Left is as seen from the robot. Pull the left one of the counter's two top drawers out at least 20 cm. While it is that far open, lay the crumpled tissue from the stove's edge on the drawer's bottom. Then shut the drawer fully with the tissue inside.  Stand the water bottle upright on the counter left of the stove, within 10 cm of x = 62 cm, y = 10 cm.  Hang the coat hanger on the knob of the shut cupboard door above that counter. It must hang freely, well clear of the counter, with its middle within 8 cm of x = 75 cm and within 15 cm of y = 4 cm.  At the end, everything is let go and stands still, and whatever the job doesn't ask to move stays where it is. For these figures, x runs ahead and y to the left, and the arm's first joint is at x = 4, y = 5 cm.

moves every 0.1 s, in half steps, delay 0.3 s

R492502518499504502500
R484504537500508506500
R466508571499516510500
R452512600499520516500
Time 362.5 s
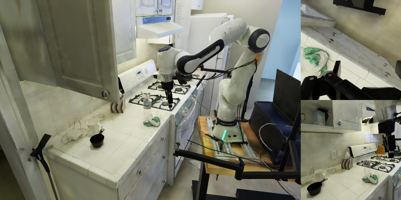C526 R529628497513599511507510401089e634528507

R441516628500526519492
R434520645501528521492
R429522652501528521490
R429522653501528523500
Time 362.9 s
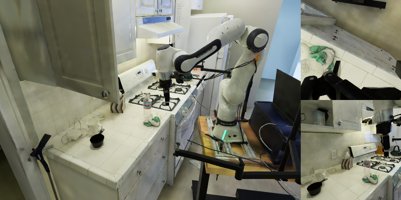C526 R524628506509599509498509400088e633528507

R427520651501528523492
R425518652501528523500
R423516652501528521494
R419514650501528521500
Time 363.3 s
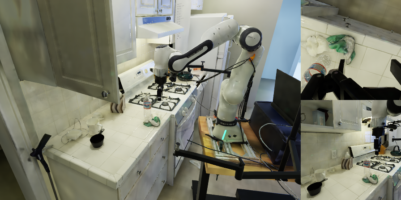C526 R515631528499600507481507402076e629528510

R424512637500524519495
R430512622501522517500
R442508593500516513500
R450506568499512510500
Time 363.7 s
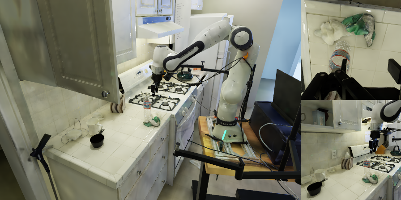C526 R506634550488599508465503407069e621528514

R464500539498508508500
R473498518498504506500
R480494508
R485494506
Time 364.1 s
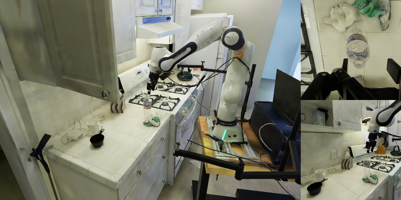C526 R500636564483598510456502410067e614529517

R486494504
R488494504
R491496503
R492498504
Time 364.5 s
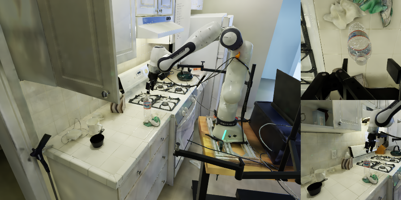C526 R498636566483598510455501410067e612529518

R497500503
hold
hold
hold
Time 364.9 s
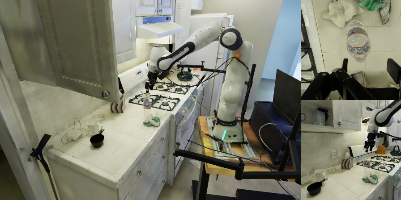C526 R497635566481598509455500411067e612529518

hold
hold
hold
R494518504
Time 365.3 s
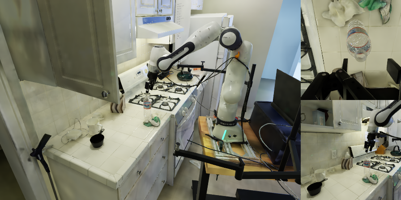C526 R497636566481598509455500411067e611530519

R486534510
R480558517
R474574521
R477572518
R481564513
R485540508
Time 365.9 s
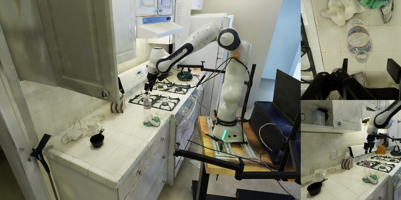C526 R495640567481598509455500411067e609530520

R491518503
R496502501
R497496501
R498496499
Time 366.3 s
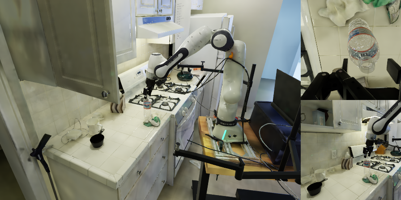C526 R493649569482598509455500411067e602532522

hold
hold
R503498499500500500460
R503498499500500500460
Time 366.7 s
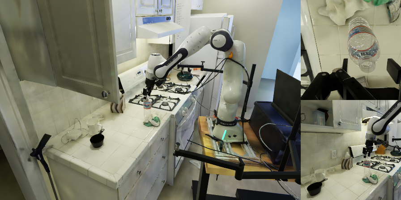C526 R492649570481598509455500411067e601533523

R503498499500500500460
R503498499500500500460
R503498499500500500460
R503498499500500500466
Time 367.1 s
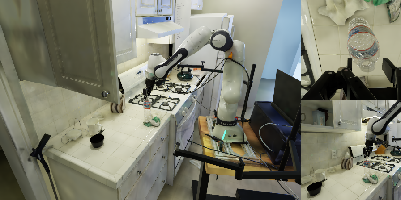C526 R492649570481598509455500411049e601533523

R503500499500500500474
R503500499500500500475
R503500499500500500475
R503500499500500500475
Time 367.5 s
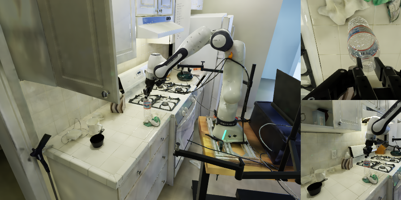C526 R492649570481598509455500411026e601533523

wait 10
R503480499
R501460498
R501422498
R501390498
R494376487
R486378479
R476404456
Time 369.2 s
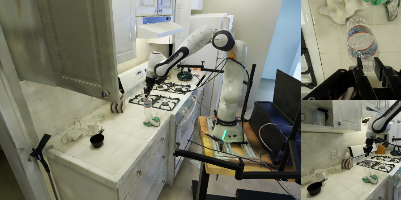C526 R493644569481598509455500411025e604532521

R466430438
R450458410
R438478387
R428488371501504496490
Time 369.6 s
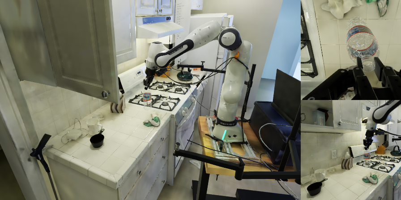C526 R492628566480598509457499410025e611530518

R425494364502504494490
R422500371504506495490
R419504381504506495490
R427520407503506497490
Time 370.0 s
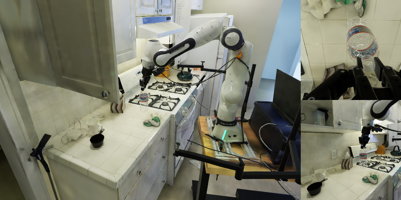C526 R485624547479598507458498409025e611529516

R435532428503506497490
R449556458505506497490
R457576477505506497490
R463590492504506499490
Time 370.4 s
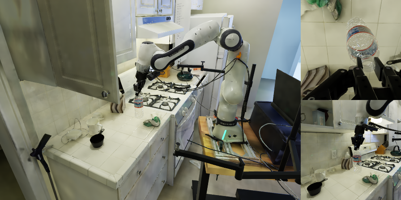C526 R477625527480598507458498409025e605531514

R468598500504506501490
R475586505504504501490
R480572504506504502490
R482552505506504502490
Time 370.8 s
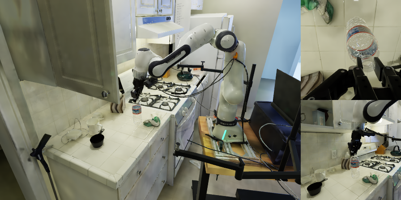C526 R474635522482598507457499410025e599533515

R483542507505504504490
R484526505505504504490
R485516506503504503490
R485508508504504501490
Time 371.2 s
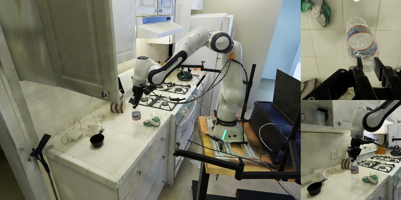C526 R473646522483598507457499410025e594535516

R485504508504504501490
R485504508503504503490
R485504506503504503490
R485504506
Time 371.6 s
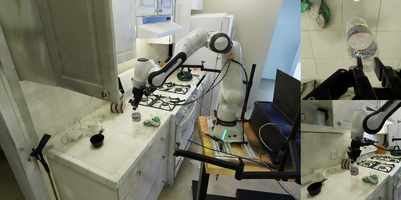C526 R473648522482598507457499410025e592535516

R489504503
R490502499
R492500499
R494498500
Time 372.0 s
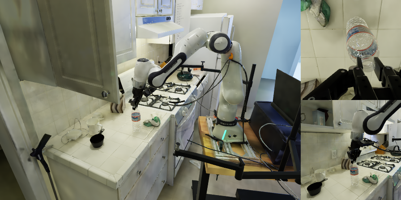C526 R472649523482598508456499410025e592536516

R496498501
hold
hold
hold
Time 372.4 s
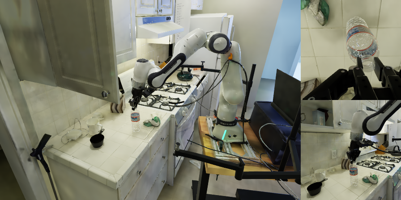C526 R471649523481598509455499411025e591536516

hold
R503500499501500498536
R503500499501500498536
R503500499501500498536
R502500501501500498526
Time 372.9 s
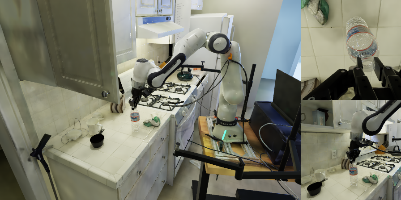C526 R471649523481598509455499411025e591536516

R504502501501500498517
R504502501501500498508
hold
hold
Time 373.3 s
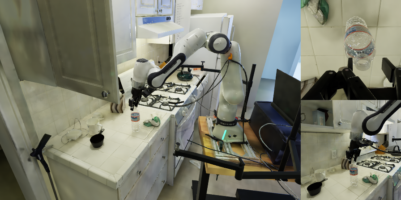C526 R471649523481598509456500410056e591536516

hold
hold
hold
hold
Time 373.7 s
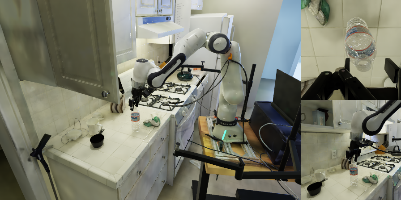C526 R471649523482598509456500410060e591536516

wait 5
R518490491
R533480481
R555472467
R576466455
R584482435501500503500
R586500419501500504500
R578532397502500507500
R566558381503500509500
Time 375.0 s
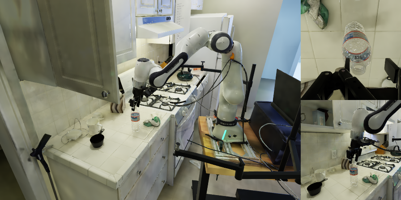C526 R475647518482598509456500410060e594535514

R559576370503500511500
R556584362503500511500
R550588361500500513500
R544590361500500513500
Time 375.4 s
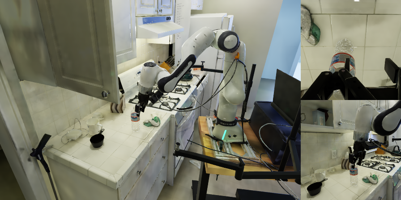C526 R483651503481597512455502411060e599533511

R539594361498500512500
R537596361499500510500
R533606366499500510500
R526612370498500512500
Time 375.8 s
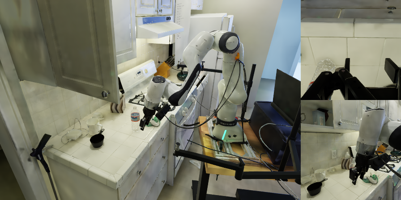C526 R490663482475596515455503411060e595534507

R512626386499500515500
R503640400501500515500
R491652425501500515500
R483658444501500515500
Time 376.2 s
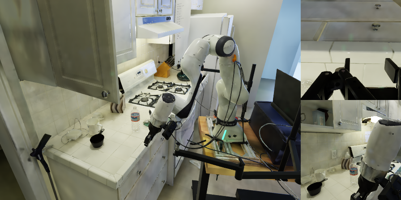C526 R496678463470594518455503411060e586540500

R478652459501500515500
R476642469500498513500
R482612473499498510500
R487586475498498508500
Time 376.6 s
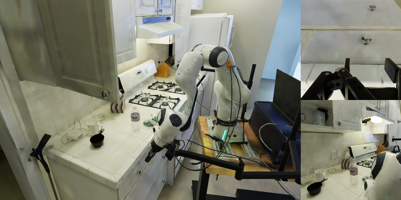C526 R496698454461589522455502411060e574551488

R492550479
R497524482
R502508488
R507502492
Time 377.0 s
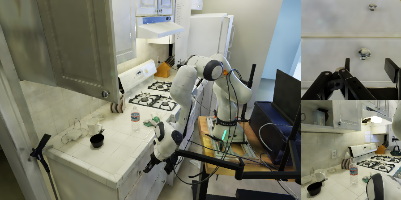C526 R493715452455586524455502411060e567563480

R511502493495498496500
R513502494495498496500
R512502496
R511502499
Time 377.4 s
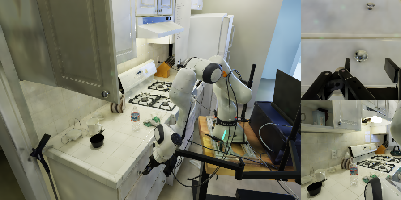C526 R492716450454585524455501411060e566566478

R510502503
R507500504
R505498504
R501498503
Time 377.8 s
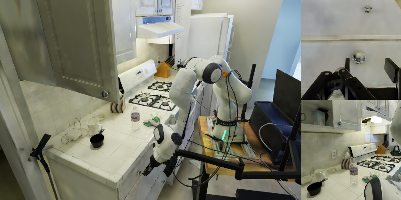C526 R493717449455586522456500410060e566566478

hold
R500496500
R500496500
R500496500
R500496500
R500496500
R500496500
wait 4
